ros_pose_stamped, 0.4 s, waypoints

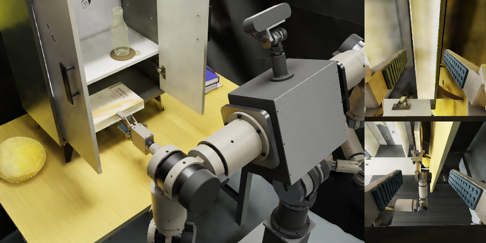R 164 -93 89, 77 64 0, 0 0 -100, 68. L 673 237 147, 100 -2 0, 0 0 -100, 56. Base. Camera -450 935 1248, 56 -51 -65, -67 -74 0
right_pose: {position: {x: 0.1639, y: -0.0931, z: 0.0894}, orientation: {x: -0.640, y: 0.300, z: -0.297, w: 0.641}}
right_gripper: {position: 0.0682}
left_pose: {position: {x: 0.6733, y: 0.2366, z: 0.1466}, orientation: {x: -0.495, y: 0.504, z: -0.505, w: 0.497}}
left_gripper: {position: 0.0562}
base: {forward: 0.0000, left: 0.0000, turn_left: 0.000}

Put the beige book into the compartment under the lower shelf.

right_pose: {position: {x: 0.1641, y: -0.0931, z: 0.0892}, orientation: {x: -0.640, y: 0.300, z: -0.297, w: 0.641}}
right_gripper: {position: 0.0678}
left_pose: {position: {x: 0.6664, y: 0.2375, z: 0.1458}, orientation: {x: -0.496, y: 0.503, z: -0.504, w: 0.496}}
left_gripper: {position: 0.0045}
base: {forward: 0.0000, left: -0.0001, turn_left: 0.000}
